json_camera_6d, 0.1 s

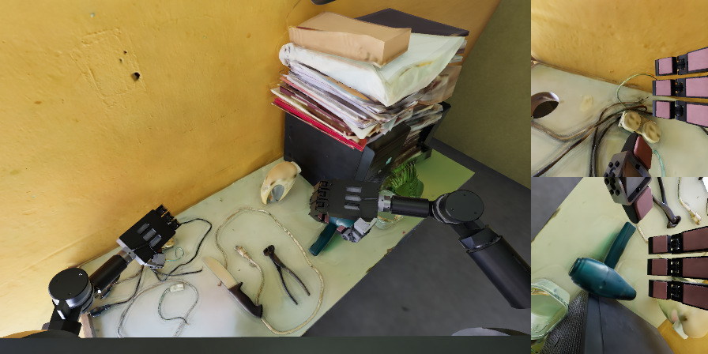R 218 151 818, -59 78 21, -38 -50 78, 47, tips -24 92 160, -29 137 165, -33 161 143, -31 181 117. L -382 231 903, 48 46 74, 29 72 -63, 58, tips -23 -98 158, -24 -155 168, -29 -178 145, -27 -198 118. Base. Camera 901, 0 -67 -75
{"right": {"position": [0.218, 0.151, 0.818], "rotation": [-0.710, -0.384, -0.590, -0.380, -0.496, 0.780], "gripper": 0.047, "thumb": [-0.024, 0.092, 0.160], "index": [-0.029, 0.137, 0.165], "middle": [-0.033, 0.161, 0.143], "ring": [-0.031, 0.181, 0.117]}, "left": {"position": [-0.382, 0.231, 0.903], "rotation": [0.828, -0.518, -0.216, 0.286, 0.721, -0.631], "gripper": 0.058, "thumb": [-0.023, -0.098, 0.158], "index": [-0.024, -0.155, 0.168], "middle": [-0.029, -0.178, 0.145], "ring": [-0.027, -0.198, 0.118]}, "base": [0.000, 0.000, 0.000]}

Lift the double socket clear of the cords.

{"right": {"position": [0.218, 0.151, 0.818], "rotation": [-0.710, -0.384, -0.590, -0.380, -0.496, 0.780], "gripper": 0.046, "thumb": [-0.023, 0.092, 0.160], "index": [-0.029, 0.137, 0.165], "middle": [-0.033, 0.161, 0.143], "ring": [-0.032, 0.181, 0.116]}, "left": {"position": [-0.394, 0.243, 0.885], "rotation": [0.880, -0.378, -0.287, 0.094, 0.732, -0.675], "gripper": 0.058, "thumb": [-0.023, -0.098, 0.158], "index": [-0.024, -0.155, 0.168], "middle": [-0.029, -0.179, 0.145], "ring": [-0.027, -0.198, 0.118]}, "base": [0.000, 0.000, 0.000]}
